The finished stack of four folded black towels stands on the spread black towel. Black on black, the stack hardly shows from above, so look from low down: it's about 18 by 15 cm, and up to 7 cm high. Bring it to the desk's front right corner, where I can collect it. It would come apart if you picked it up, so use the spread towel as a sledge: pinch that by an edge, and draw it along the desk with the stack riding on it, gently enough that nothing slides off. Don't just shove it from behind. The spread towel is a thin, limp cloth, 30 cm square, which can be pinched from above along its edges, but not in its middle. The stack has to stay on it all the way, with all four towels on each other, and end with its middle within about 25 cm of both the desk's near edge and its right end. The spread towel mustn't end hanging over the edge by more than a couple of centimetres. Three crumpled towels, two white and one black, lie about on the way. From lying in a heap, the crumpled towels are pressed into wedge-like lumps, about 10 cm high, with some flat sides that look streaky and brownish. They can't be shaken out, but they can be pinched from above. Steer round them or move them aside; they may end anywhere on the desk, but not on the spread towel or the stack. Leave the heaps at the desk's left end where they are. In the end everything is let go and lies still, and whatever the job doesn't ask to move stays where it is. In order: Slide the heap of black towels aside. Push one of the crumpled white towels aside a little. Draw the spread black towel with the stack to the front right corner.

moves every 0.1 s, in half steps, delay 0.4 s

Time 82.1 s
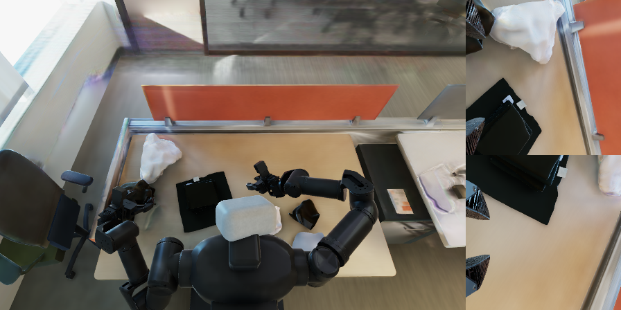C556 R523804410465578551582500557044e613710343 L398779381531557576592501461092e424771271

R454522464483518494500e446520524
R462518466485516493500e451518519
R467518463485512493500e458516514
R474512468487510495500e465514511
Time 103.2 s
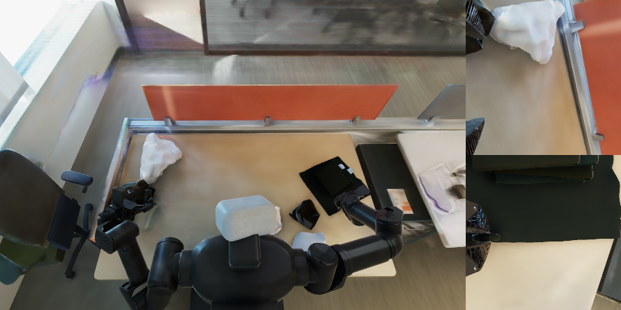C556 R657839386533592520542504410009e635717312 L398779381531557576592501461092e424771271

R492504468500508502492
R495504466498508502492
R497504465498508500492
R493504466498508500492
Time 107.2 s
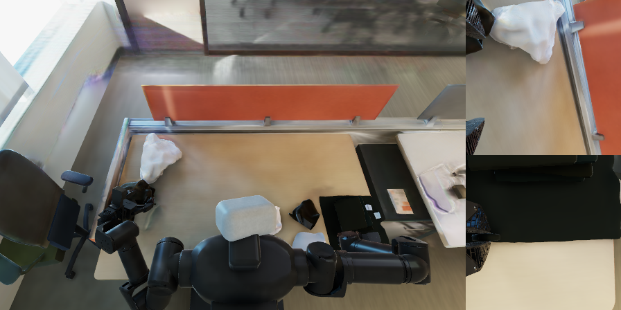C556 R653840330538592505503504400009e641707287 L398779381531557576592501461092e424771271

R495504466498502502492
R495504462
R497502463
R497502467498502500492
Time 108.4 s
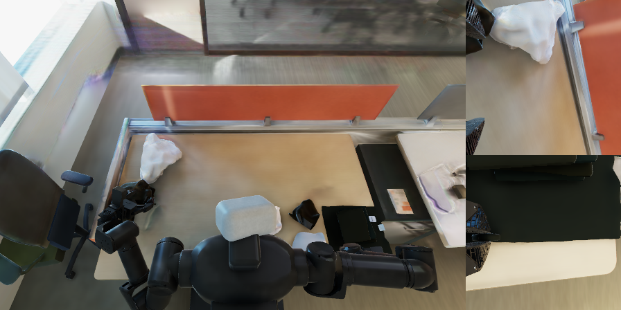C556 R652840315538592504500504400009e641704282 L398779381531557576592501461092e424771271

R496502481
R495502483
R497502483
R497502483e499502485
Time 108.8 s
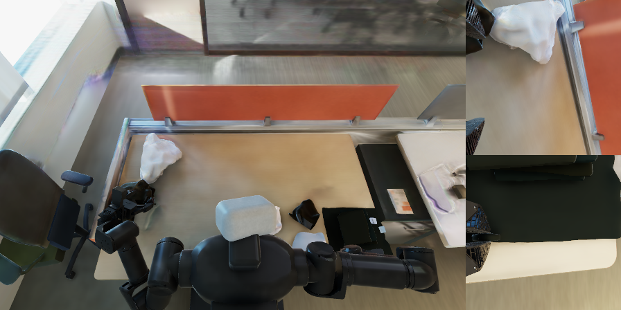C556 R652840313538593503500504400009e641704281 L398779381531557576592501461092e424771271

R497502483e499502484
R495502487
R496500489
R498500491
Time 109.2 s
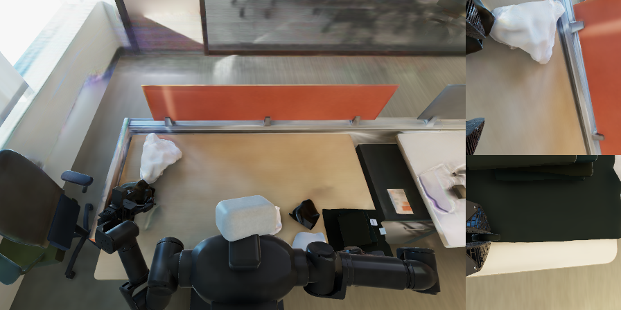C556 R652840311538593503500503400009e641703280 L398779381531557576592501461092e424771271

R498502491
R497502487
R495502485
R497502485
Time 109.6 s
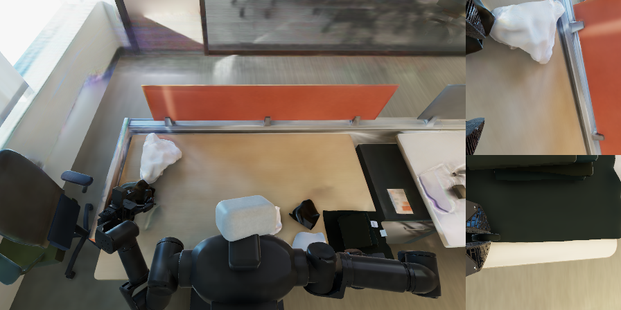C556 R651840308538593503499503400009e641703278 L398779381531557576592501461092e424771271

R498502489
R498502491
R497502493
R497502495
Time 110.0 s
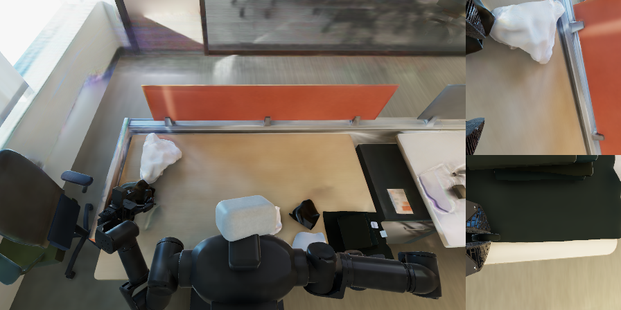C556 R651840307538593503499503400009e641703278 L398779381531557576592501461092e424771271

R497500495
R497500495
R499502496
hold
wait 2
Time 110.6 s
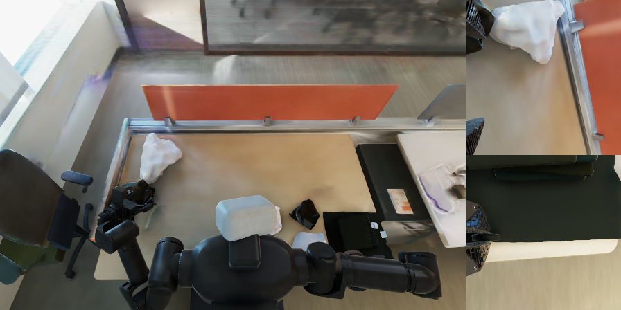C556 R651840307537593503499503400009e641703277 L398779381531557576592501461092e424771271

hold
R496500499
R492500498
R490500498
R488500498
R488500500502498500492
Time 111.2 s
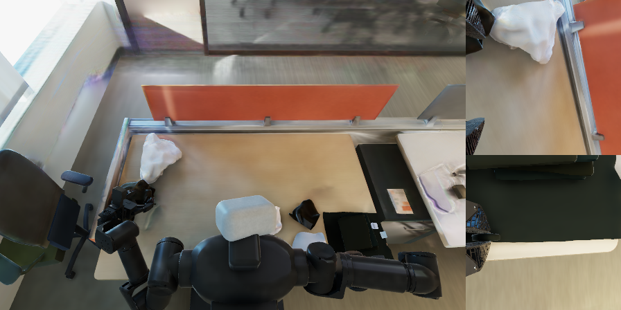C556 R651840306537593502499503400009e641703278 L398779381531557576592501461092e424771271

R488500500
R492500500
R495500503
R495500503
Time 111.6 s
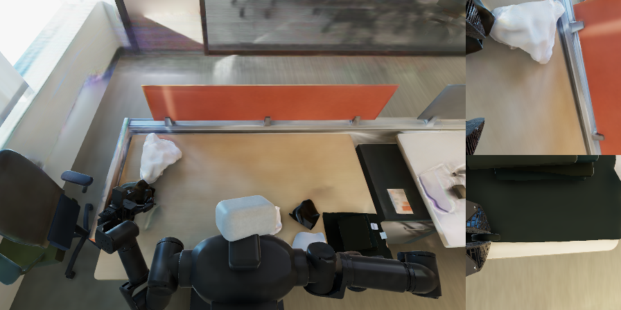C556 R650840306538593503500503400009e641703278 L398779381531557576592501461092e424771271

R495500503
R497500504
hold
R500502502500498500527
R500504502500500500527
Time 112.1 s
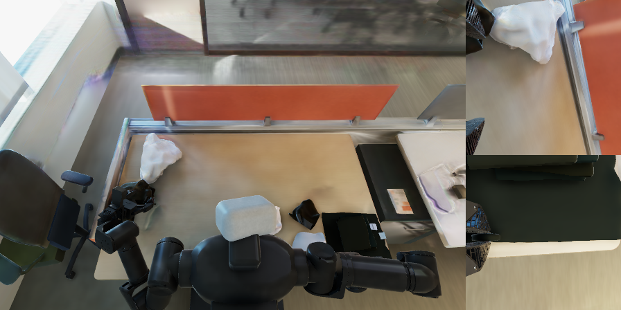C556 R649840305538593503500503400009e641703278 L398779381531557576592501461092e424771271

R500492500500500500525
R504476499500500498511
R503470496
R503480496
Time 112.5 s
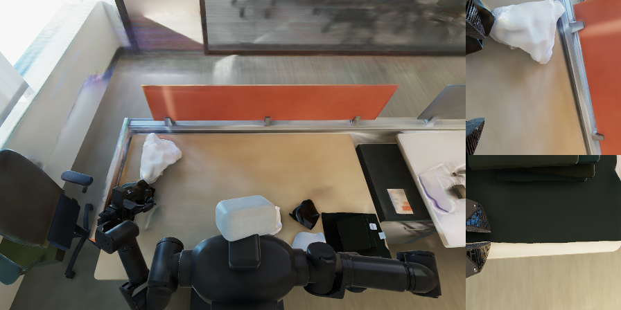C556 R648840306537593503501503400019e641703278 L398779381531557576592501461092e424771271

R505480497508502502517
R507474497516500501516
R510470492518502500512
R504478489512502500505
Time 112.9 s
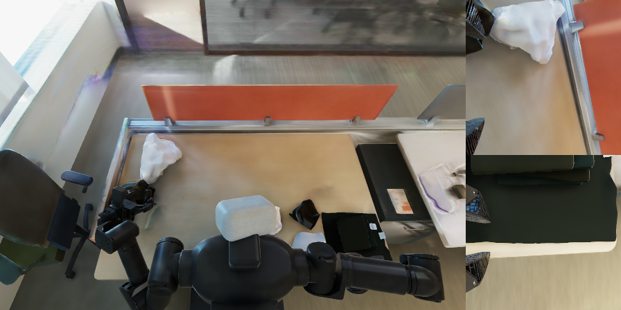C556 R648836306538592504501504400036e640701274 L398779381531557576592501461092e424771271

R506478491515500499520
R507474493520500500519
R509472486520502500515e477474442
R508478489515502499506e483482456
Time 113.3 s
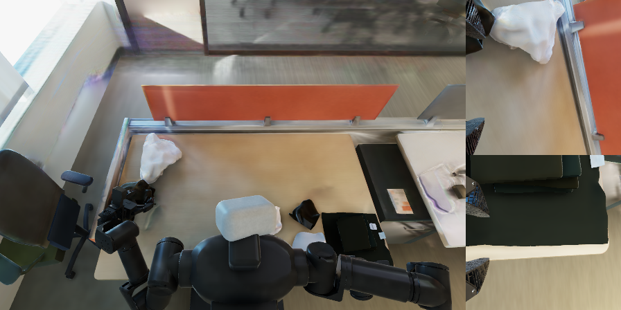C556 R649831306537592514501514401051e639696267 L398779381531557576592501461092e424771271

R506480493516502501517
R507476497520500502515
R513476488516502499512
R512480490513502498511
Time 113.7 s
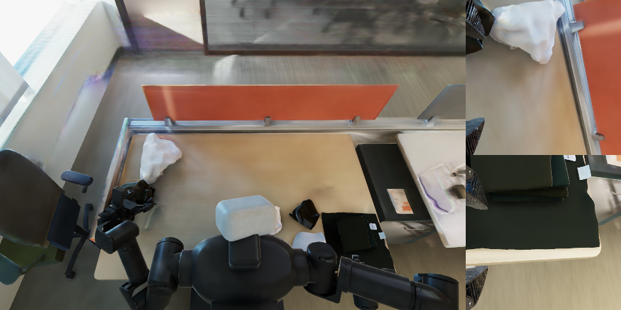C556 R651826305537589526501528404070e636691259 L398779381531557576592501461092e424771271

R509484494513502498508
R509490496507502497505
R505498495
hold
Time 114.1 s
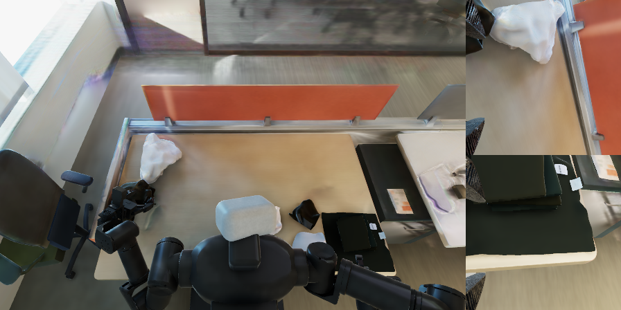C556 R651822304536585537501540408086e632687252 L398779381531557576592501461092e424771271

hold
hold
hold
hold
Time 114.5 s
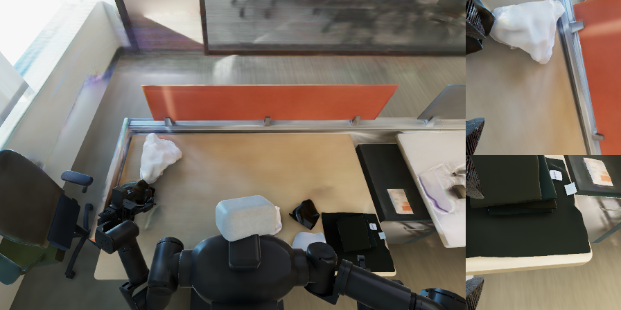C556 R652820304537584540500543410092e631686250 L398779381531557576592501461092e424771271

hold
hold
hold
hold
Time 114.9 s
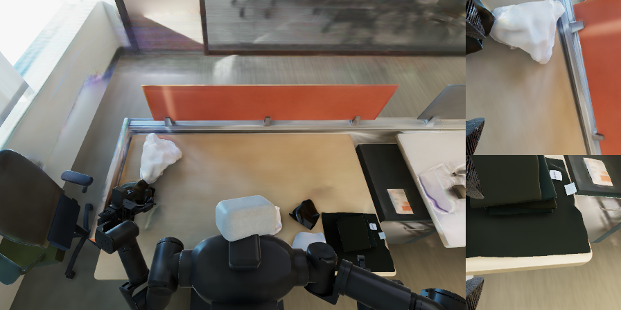C556 R652820304537583540500543410092e631686250 L398779381531557576592501461092e424771271

hold
hold
hold
hold
